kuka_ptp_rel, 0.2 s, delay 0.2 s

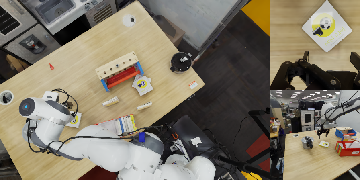R joints 19 40 5 -77 -4 118 30, 678 285 70, 1 0 -100, 12 99 0, 85. Camera 368 15 1044, 14 -12 -98, -66 -75 0

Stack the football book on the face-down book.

PTP_REL {A1 0.08, A2 0.04, A3 -0.03, A4 -0.14, A5 -0.11, A6 0.28, A7 -0.09}
